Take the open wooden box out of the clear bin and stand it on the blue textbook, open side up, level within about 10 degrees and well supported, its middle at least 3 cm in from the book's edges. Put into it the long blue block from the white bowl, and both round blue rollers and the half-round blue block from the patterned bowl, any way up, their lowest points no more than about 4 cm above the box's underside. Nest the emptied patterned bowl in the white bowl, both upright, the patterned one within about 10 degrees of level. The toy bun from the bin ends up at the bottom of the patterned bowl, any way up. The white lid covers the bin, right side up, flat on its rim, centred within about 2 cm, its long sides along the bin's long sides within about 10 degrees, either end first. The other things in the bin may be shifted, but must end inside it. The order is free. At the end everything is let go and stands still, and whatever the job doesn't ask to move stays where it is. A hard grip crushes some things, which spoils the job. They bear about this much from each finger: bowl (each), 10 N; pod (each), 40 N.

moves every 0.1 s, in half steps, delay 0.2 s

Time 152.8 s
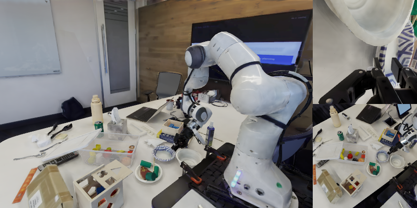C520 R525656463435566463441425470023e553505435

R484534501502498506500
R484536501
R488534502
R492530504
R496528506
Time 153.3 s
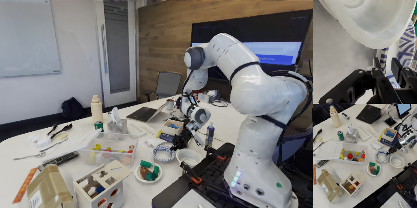C520 R523657462434565462442424471023e552507436

R496524506
R498524506
R498524506
R498522506
R500518506
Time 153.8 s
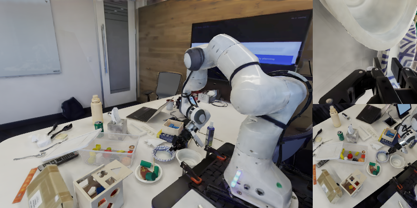C520 R522659461433564462443423470023e552508436

R502510506
R502504506
R502498504
R500496502
R500496498
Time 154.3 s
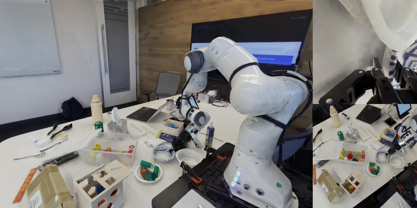C520 R522662462433564462444423470023e553511437

R500496496
R500496496
R500496496
R500496496
R500496496
R500496496
R500496496
R500496496
R500496496
R500496496
R502496496
R502496498
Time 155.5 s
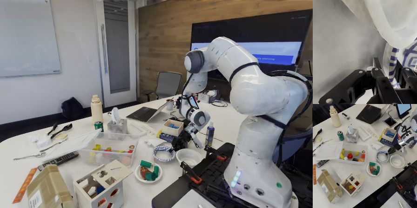C520 R522662462433564463444423469023e553511437

hold
hold
R500498500500500498490
R500500500500500498490
R500500500500500498493
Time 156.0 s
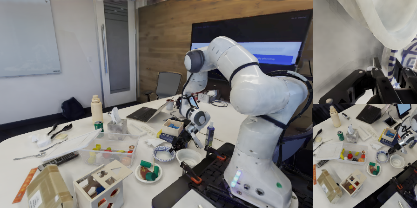C520 R522661462433564463444423469022e553511437

hold
hold
hold
hold
hold
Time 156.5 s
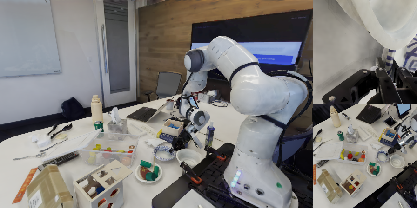C520 R522661462433565463443424469013e553510437

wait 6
R500492502
R500484506
R498478510
R496476514
R495476516
R495478518
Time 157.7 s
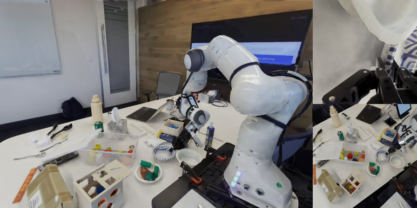C520 R522660464433565463443424469013e553509436

R496468514
R498458514
R498440510
R498422506496496504500
R512408492498492502500
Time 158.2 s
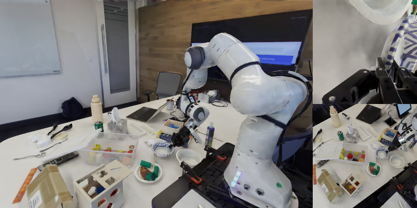C520 R521655467434566465442425469013e553506435

R527398481500488498500
R553414466506482492500
R571432456508476488500
R578452451510474486500
R584468449514472486500
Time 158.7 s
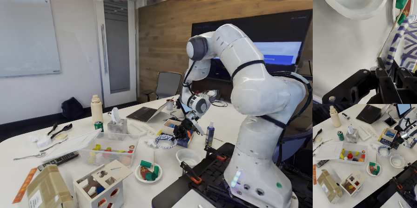C520 R526642468438568462442427465013e553495431

R586478451516470485500
R583482453516470485500
R561486466514476490500
R551486472512478492500
R545488477512480494500
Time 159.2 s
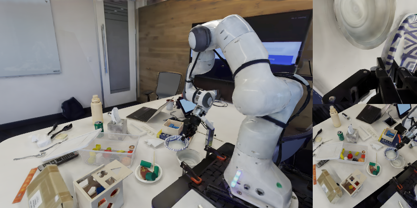C520 R540637460451577458440436452013e554486425

R543488481510480494500
R539490483510482496500
R534490487508484496500
R530492491508486498500
R528492493508486498500
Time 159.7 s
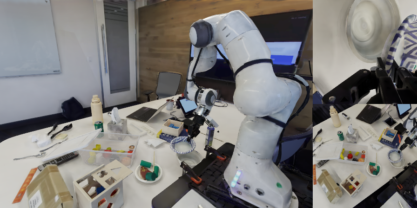C520 R548635456459581458441441444013e554482422

R526492493508488498500
R526492493506488498500
R522492493506488498500
R516494497506490498500
R512494500504490500500
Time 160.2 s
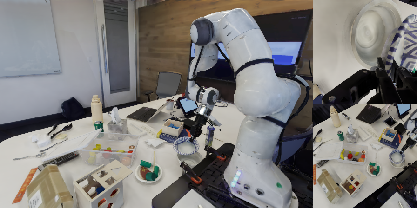C520 R552634454463583458442444441013e554480420

R508496502504492500500
R508496504504492502500
R508496504504492502500
R508496504504494502500
R506496504502494502500
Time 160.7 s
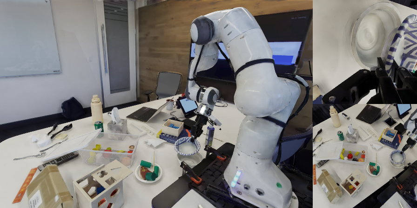C520 R553634454464583458443445439013e554479419

R504498502
R502498502
hold
hold
hold
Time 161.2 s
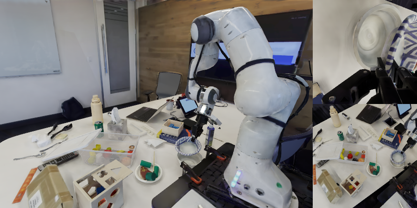C520 R554634454465584458445446437013e554479419

R504520496
R508536490
R508540488
R508550488
R506554492
R504554494
R500546498
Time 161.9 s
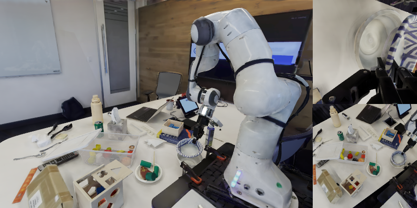C520 R556636452465584458446445437013e554480420

R498542502
R498538504
R496538506
R498540506
R498542508
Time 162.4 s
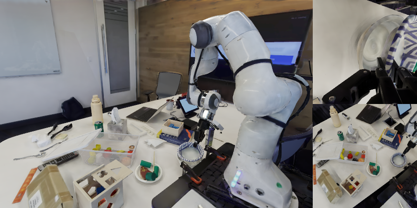C520 R557641450465583457446445437013e554483423

R498538508
R496534510
R494528512
R492526512
R492524512
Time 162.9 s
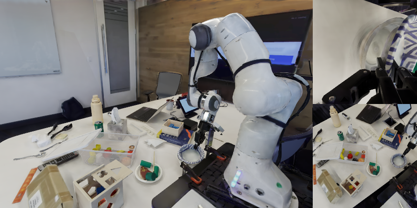C520 R558643449465583457446445437013e554485424

R492524512
R496522510
R498516506
R500510504
hold
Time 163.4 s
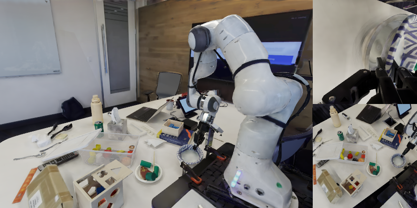C520 R557646450465584458445445437013e553487425

hold
R498494500
R498494498
R498494498
R498494498
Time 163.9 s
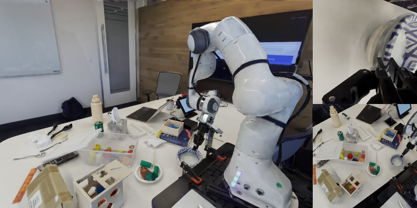C520 R557647451465584458445445437013e553488426

R498494498
R498494498
R498494498
R498494498
R498494498
R500494498
R500496496
R500496496
R502498494
R502498496
hold
R502500498500500500508
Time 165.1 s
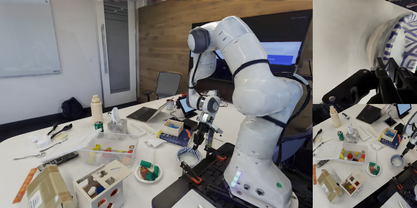C520 R556646451464584458445445437013e553488426

R500500500500500500508
R500500500500500500505
hold
hold
hold
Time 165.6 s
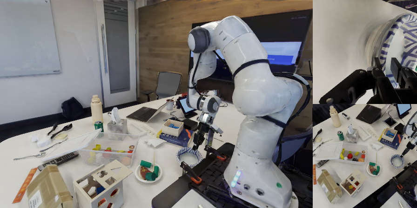C520 R557646450464583458445445437022e553488426

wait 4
R510500510
R517498517
R521498525
R519498523
R517498521
R517500517
R517500517
R517500517
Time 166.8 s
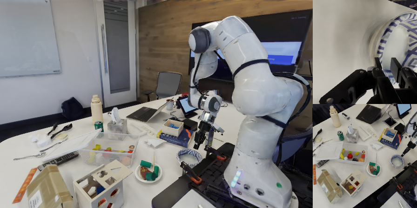C520 R559646453464584460444446437021e554487426

R517500519
R515502516
R512504510
R510506506
R508508502
